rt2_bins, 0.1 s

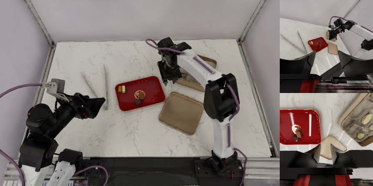R 387 -110 104, 26 6 -96, 27 -96 2, 36. L 183 194 312, 85 -51 -13, -38 -78 50, 87. Camera -169 7 955, 50 3 -86, 0 -100 -3

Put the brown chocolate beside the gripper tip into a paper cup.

0 126 137 125 129 129 127 152 128 128 128 128 128 128 0
